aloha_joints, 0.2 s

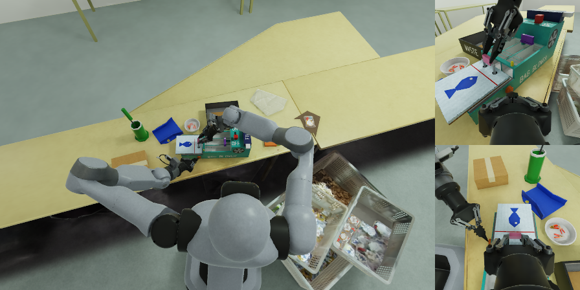R joints 29 82 -80 64 64 -22 -46, 528 190 99, -6 62 -79, 100 10 0, 30. L joints 134 25 -48 -115 -76 -18 -13, 441 189 34, 63 -53 -58, -64 -77 0, 0. Camera -95 41 1249, 46 3 -89, 6 -100 0
[2.332, 0.428, -0.838, -2.015, -1.332, -0.323, -0.233, 0.00, 0.502, 1.423, -1.393, 1.115, 1.122, -0.377, -0.806, 0.33]

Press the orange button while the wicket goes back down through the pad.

[2.329, 0.426, -0.840, -2.014, -1.332, -0.323, -0.235, 0.00, 0.473, 1.420, -1.366, 1.106, 1.086, -0.385, -0.813, 0.00]
